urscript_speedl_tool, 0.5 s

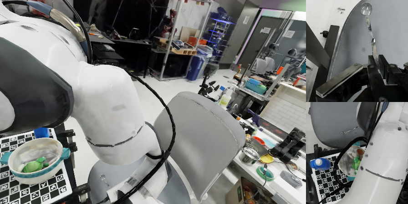R -2 685 348, -44 73 53, 75 -2 66, 13. Camera 657, 11 49 87, 98 -22 0

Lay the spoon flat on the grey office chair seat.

speedl(in_tool([-0.025, -0.001, 0.026, 0.00, 0.00, 0.02]), a=5)
rq_move(255)
